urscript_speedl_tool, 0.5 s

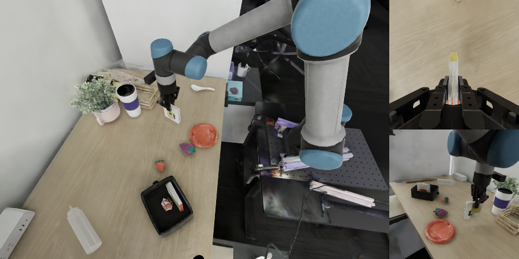R -110 641 596, 0 100 0, 57 0 82, 13. Camera 766, 0 81 59, 100 0 0

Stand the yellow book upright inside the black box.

speedl(in_tool([-0.050, -0.184, -0.030, 0.00, 0.01, 0.19]), a=5)
rq_move(255)
